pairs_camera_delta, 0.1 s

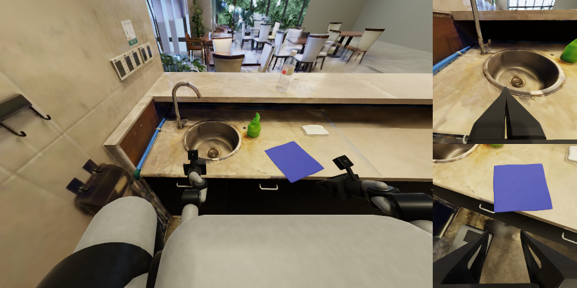R 441 157 556, -21 10 97, 94 -23 23, 59. L -101 71 697, -4 -53 85, 100 -3 3, 0. Base. Camera 629, 0 -70 -72

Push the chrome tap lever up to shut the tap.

R: rotation rx=+0.0 ry=+0.1 rz=+0.0 grip=-1 | L: position x=+0 y=+0 z=+0 rotation rx=-0.1 ry=+0.0 rz=-0.1 | base forward=+8 left=+6 turn_left=+0.0
